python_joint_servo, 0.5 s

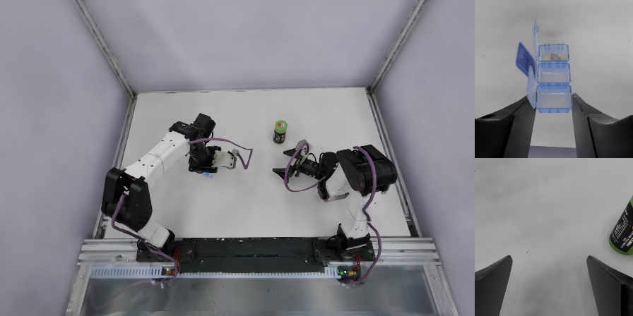R joints 12 110 20 82 -47 -6, 326 -113 61, 51 85 -9, 86 -52 -1, 86. L joints -26 91 72 -62 7 72, 279 182 113, 8 -18 -98, -99 13 -10, 39. Camera -169 19 955, 50 4 -87, 0 -100 -4
right.servo_j([0.202, 1.923, 0.351, 1.434, -0.820, -0.106])
right.gripper.move(0.086)
left.servo_j([-0.453, 1.587, 1.250, -1.075, 0.130, 1.248])
left.gripper.move(0.039)

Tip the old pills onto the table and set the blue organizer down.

right.servo_j([0.177, 1.963, 0.343, 1.493, -0.555, -0.073])
right.gripper.move(0.087)
left.servo_j([-0.553, 1.665, 1.226, -1.172, -0.398, 1.201])
left.gripper.move(0.000)
